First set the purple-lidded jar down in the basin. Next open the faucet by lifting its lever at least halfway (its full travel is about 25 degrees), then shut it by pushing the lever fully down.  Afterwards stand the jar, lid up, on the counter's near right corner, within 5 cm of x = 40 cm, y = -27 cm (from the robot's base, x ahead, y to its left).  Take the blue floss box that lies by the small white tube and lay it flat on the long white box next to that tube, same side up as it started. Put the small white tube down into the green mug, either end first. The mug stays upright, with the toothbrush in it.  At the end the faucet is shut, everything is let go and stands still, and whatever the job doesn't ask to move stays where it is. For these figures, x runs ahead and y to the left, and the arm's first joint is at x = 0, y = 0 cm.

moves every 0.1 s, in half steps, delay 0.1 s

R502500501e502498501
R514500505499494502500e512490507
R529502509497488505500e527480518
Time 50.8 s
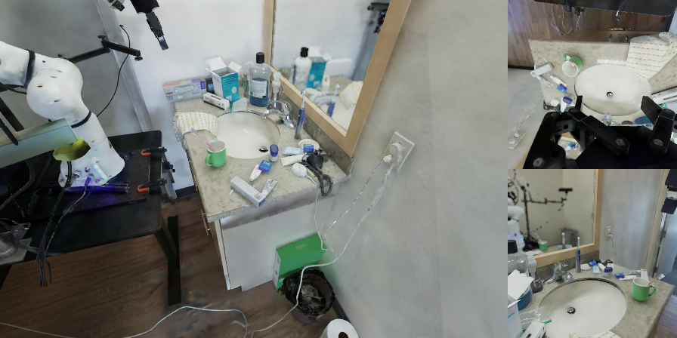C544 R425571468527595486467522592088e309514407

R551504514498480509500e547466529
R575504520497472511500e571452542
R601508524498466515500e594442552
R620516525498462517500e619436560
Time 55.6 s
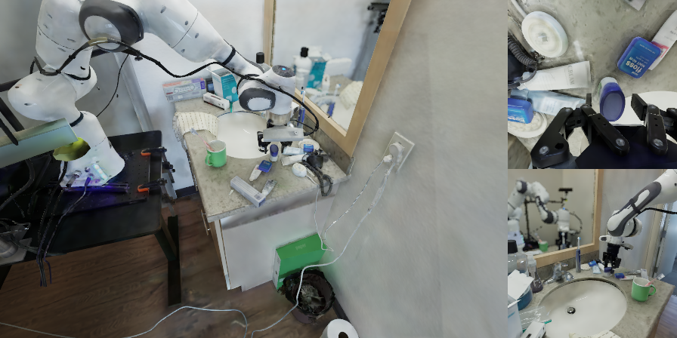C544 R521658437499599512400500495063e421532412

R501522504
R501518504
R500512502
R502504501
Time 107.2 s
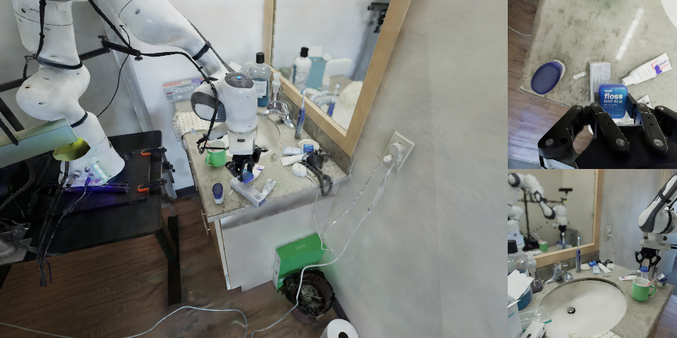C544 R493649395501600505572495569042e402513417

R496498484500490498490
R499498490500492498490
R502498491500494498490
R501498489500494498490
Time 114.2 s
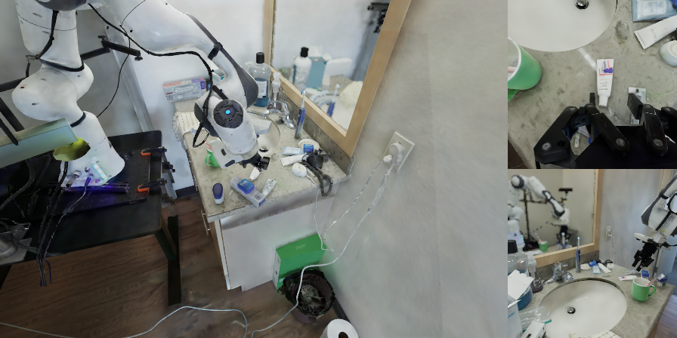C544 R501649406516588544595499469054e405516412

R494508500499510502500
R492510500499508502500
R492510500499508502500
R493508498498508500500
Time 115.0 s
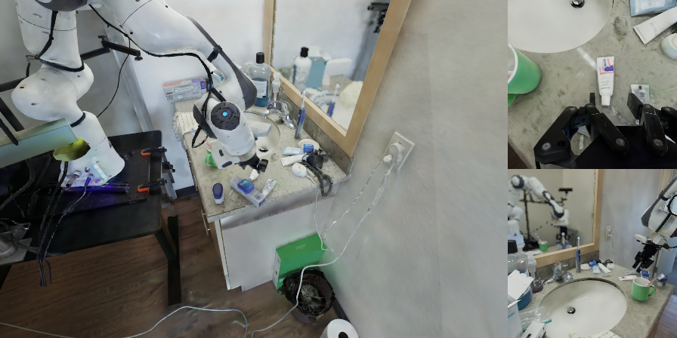C544 R500651406517588544593501463054e406516412

R500494500
R500494502
R499494502
R499494502
R498494500
R498496500
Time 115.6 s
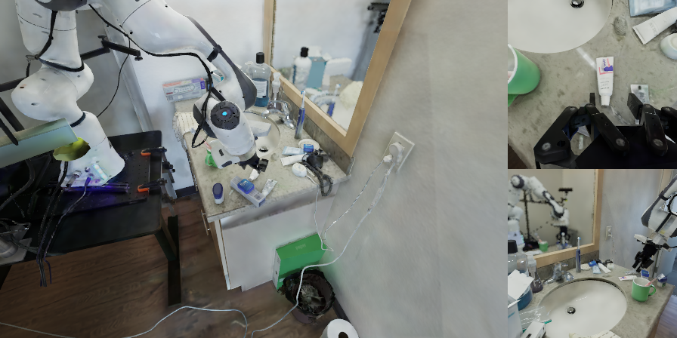C544 R500650406517588543593500463054e405516412

hold
hold
hold
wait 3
R507518504500500500488
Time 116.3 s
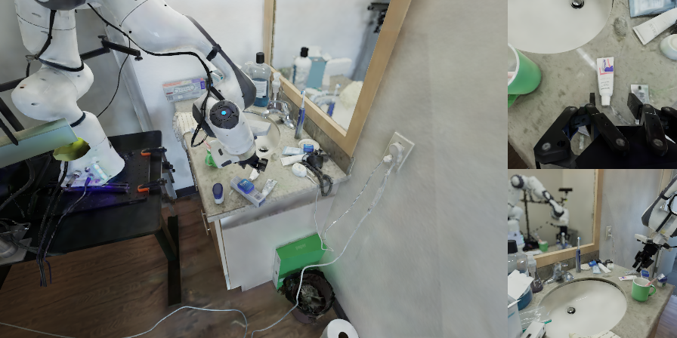C544 R500650406517588544593500463054e405516412

R513536511500500500488
R513536509500500500490
R515548509
R514552505
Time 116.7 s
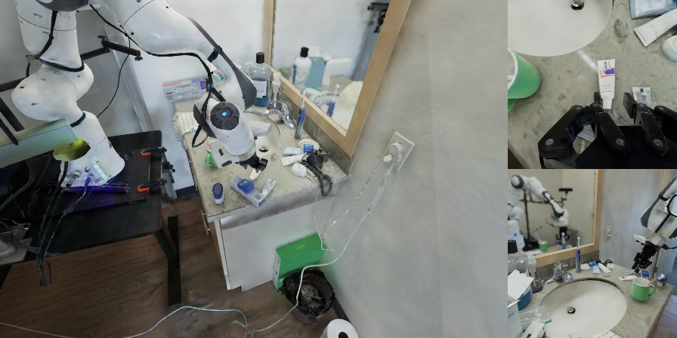C544 R500652407517588544592501462042e406516412

R516552504
R516544500
R518540499
R518534497
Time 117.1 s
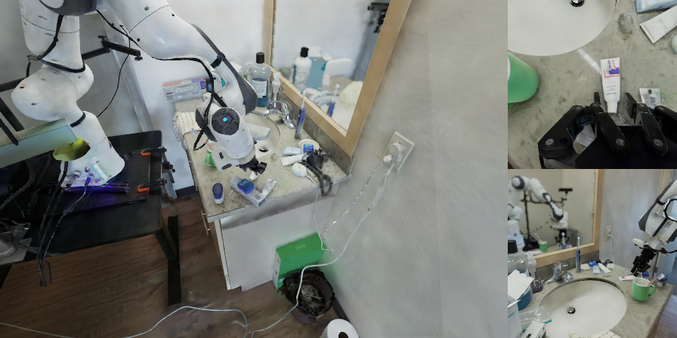C544 R499656409517588544592502461042e408518413

R518534499
R518534499
R518536499
R518536497
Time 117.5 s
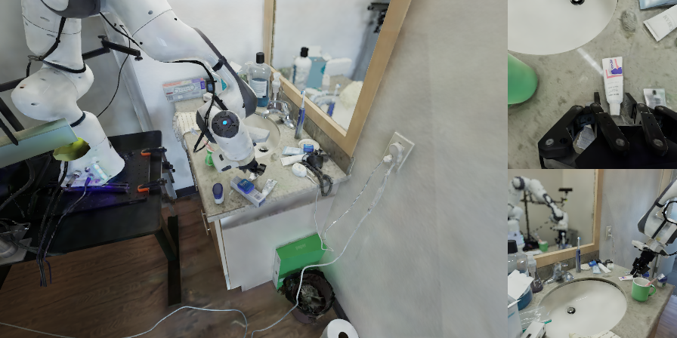C544 R499659410517588544592502461042e409519413

R517530496
R519524495
R519520495
R521518495
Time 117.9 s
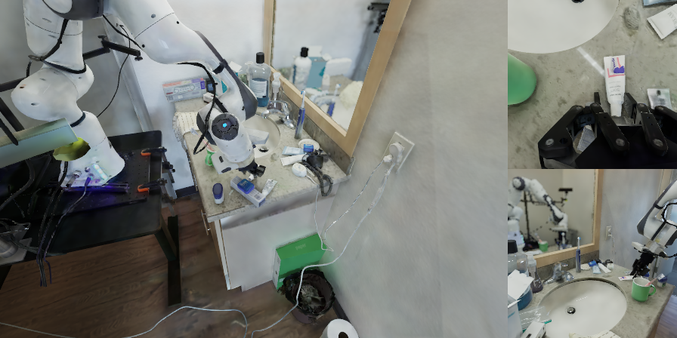C544 R499661410517588544592502461042e410520413

R521518495
R521518495
R517516496
R512514497
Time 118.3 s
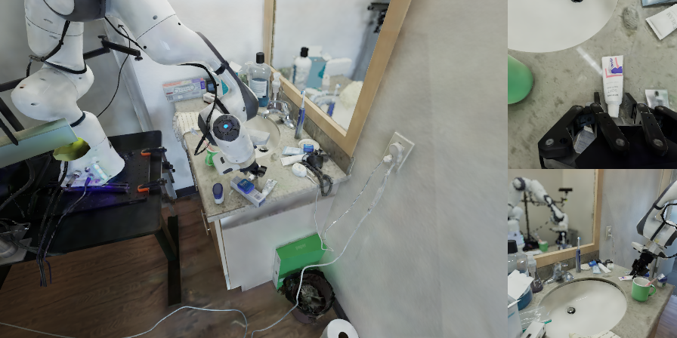C544 R500662410517588544592501462042e411521412

R508508498
hold
hold
R498494500
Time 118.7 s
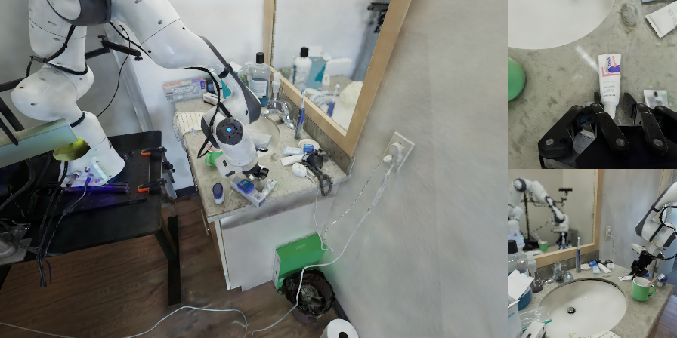C544 R501664409517588544593500463042e413523412

R496494501
R496496501
R496496501
R496496501
R496496501
R496496501
R496496501
R496496501500500500460
R496494501500500500460
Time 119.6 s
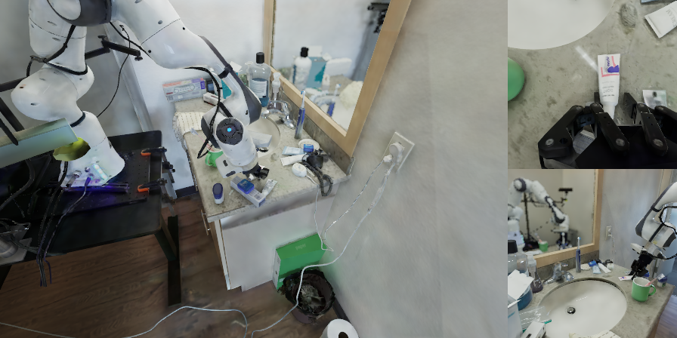C544 R502664409517588544593500463041e413523412

R496494501500500500460
R494496501500500500470
R494498501500500502477
R494498501500500502477
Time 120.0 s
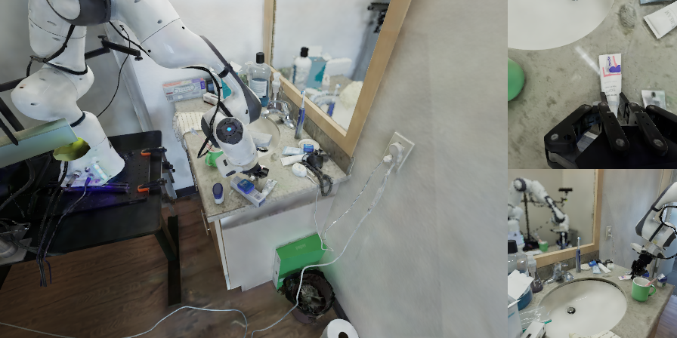C544 R502663409518588543593500463023e413523412

R494498501500500502477
R496498501
hold
hold
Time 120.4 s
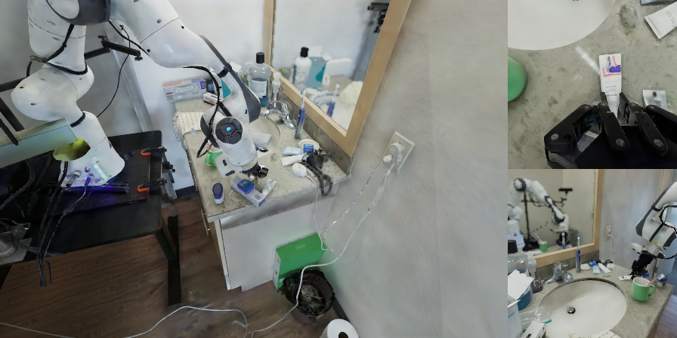C544 R501663409518588544593500463023e413522412

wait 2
R497478497494500501490
R494454493488498503490
R490432492473494507490
R485418491461492510490
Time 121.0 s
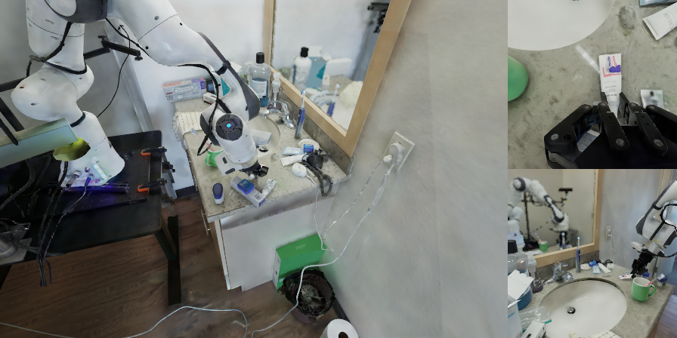C544 R501660409516590541593500463023e411521413

R481414499453492510490
R476416504449492509490
R471420507447492510490
R467424506448492507490
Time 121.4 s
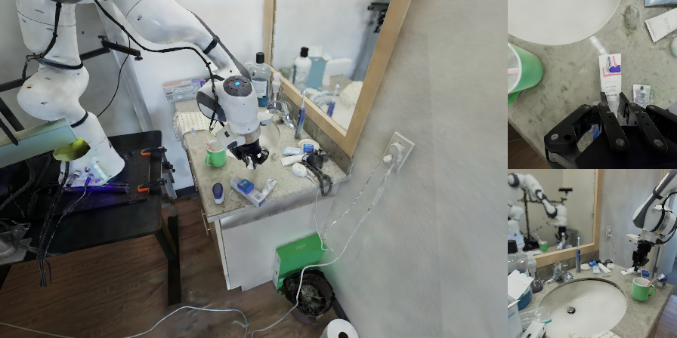C544 R499647408508597521595499469023e402513419

R465426509448492507490
R463428509450492507490
R458428515450492507490
R457428517451492509490
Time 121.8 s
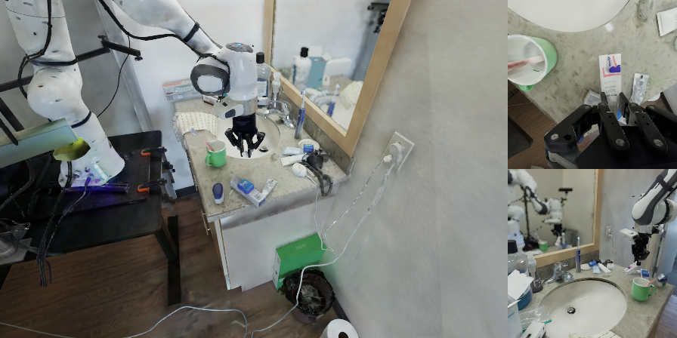C544 R494637410503600494597496475023e392508424

R454432520453492508490
R452434523453492508490
R451440525450490507490
R447446526450490507490
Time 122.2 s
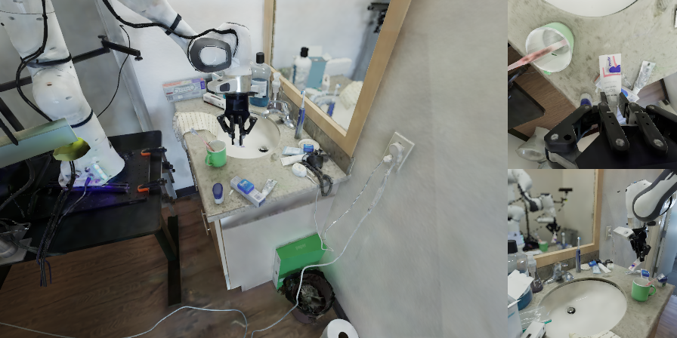C544 R486627414498595470598496481023e385504425

R444456531450490507490
R445464535450490507490
R465474525464492505490
R469482524468492504490
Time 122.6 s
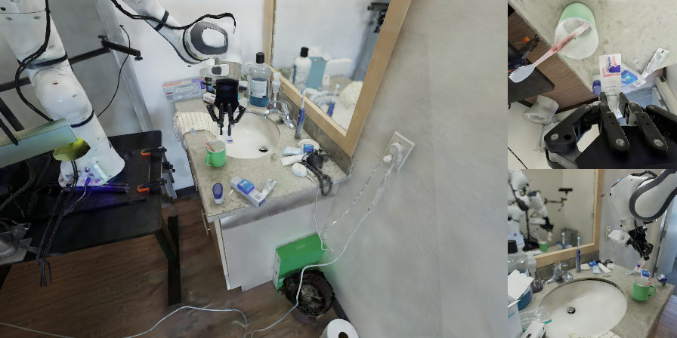C544 R476621419495585447599498486023e380503427

R473484517470492504490
R475486517470492504490
R484490517476492502490
R490494517478494502490
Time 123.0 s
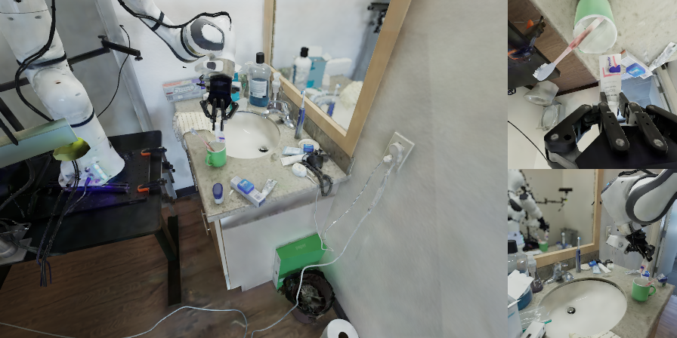C544 R470620421493577437599499488023e379503429

R493496514480494501490
R497498513480494501490
R499500513482494501490
R502502514482494501490
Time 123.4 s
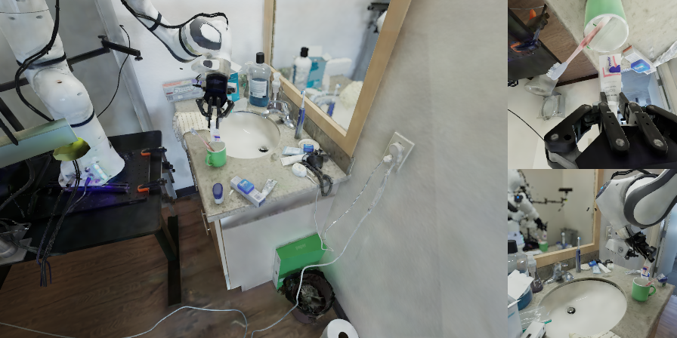C544 R466619423493572431600500490023e379503430

R502502514482494501490
R502502514484494500490
R507502513487494499490
R511500510489496499490
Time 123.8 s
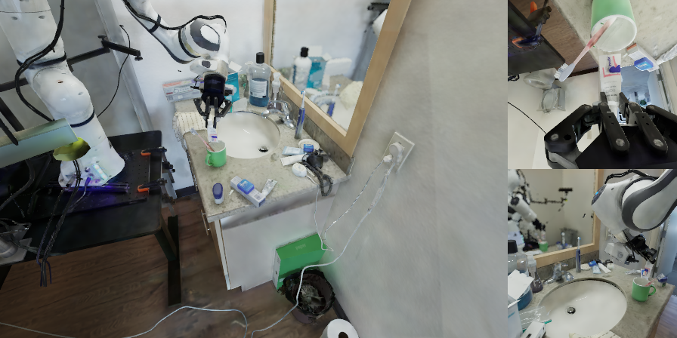C544 R463619425493567426600501492023e380503432

R514500507491496498490
R516498504493496498490
R518500506493496498490
R516500506493496498490
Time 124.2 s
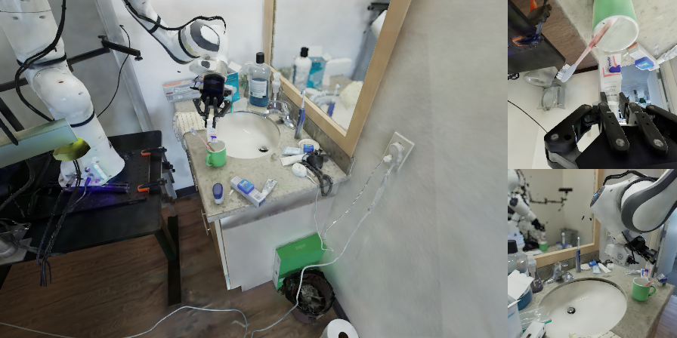C544 R463619425494566425600501492023e380504433

R514500507
R514500507
R512498505
R509496502
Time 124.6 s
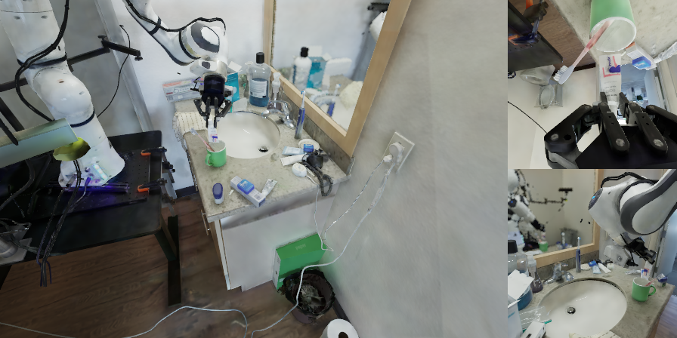C544 R464619426496564423600500494023e381504434

R506496500
hold
hold
hold
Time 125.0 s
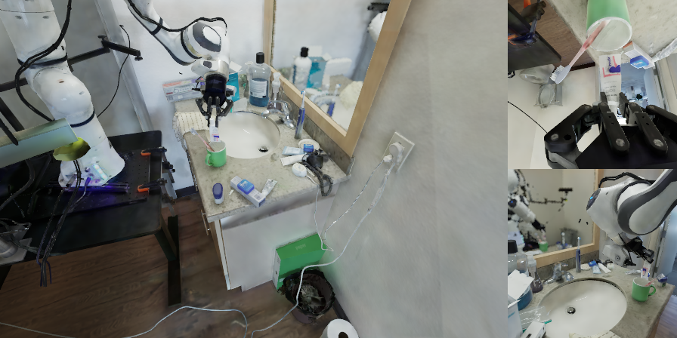C544 R465619426496564423600499494023e381505435

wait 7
R499522494
R499542490
R499564490
R500580492
R501568496
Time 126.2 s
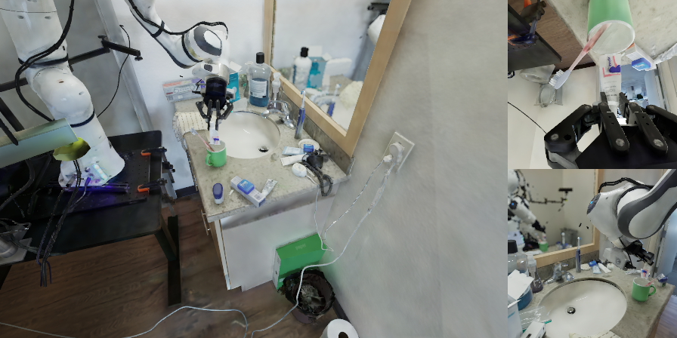C544 R465623425495563422600501494023e383506437

R501564498
R502558501
R502554501
R502546501
